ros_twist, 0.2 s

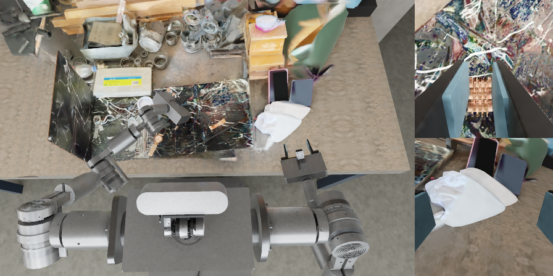R 312 -409 137, 93 1 -37, 13 -95 29, 82. L 531 48 72, 43 -47 -77, -73 -68 0, 17. Camera -8 -44 1207, 32 0 -95, -2 -100 0

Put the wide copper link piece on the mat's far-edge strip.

right_twist: {linear: {x: 0.000, y: 0.000, z: 0.000}, angular: {x: 0.00, y: 0.00, z: 0.00}}
right_gripper: {position: 0.082}
left_twist: {linear: {x: 0.154, y: 0.015, z: -0.073}, angular: {x: -0.02, y: 0.01, z: 0.48}}
left_gripper: {position: 0.011}
